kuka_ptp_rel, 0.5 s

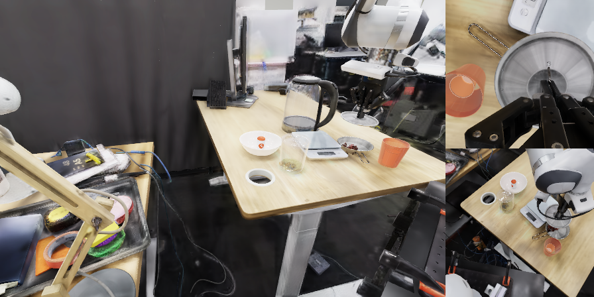R joints 32 34 -67 -131 51 136 36, 428 -309 146, 6 0 -100, 95 -30 6, 4. Camera 216 540 411, 65 -59 -48, -67 -74 -1

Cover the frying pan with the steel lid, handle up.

PTP_REL {A1 -7.08, A2 4.25, A3 6.01, A4 2.79, A5 4.72, A6 2.06, A7 -5.98}
GRIP(0.1)
